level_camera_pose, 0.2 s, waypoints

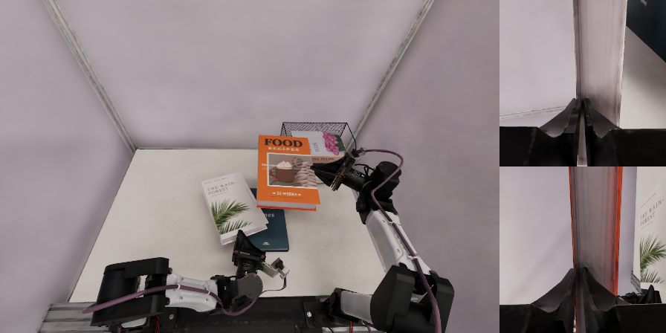R 223 505 423, -80 0 60, 0 100 0, 7. L -3 692 280, 18 13 98, -6 99 -12, 6. Camera 836, 3 77 64, 100 -3 0
R556626356420500560500600500007 L499673320518513598494599488006

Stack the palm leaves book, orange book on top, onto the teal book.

R556626356420500560500600499002 L512674319539509592497600491001
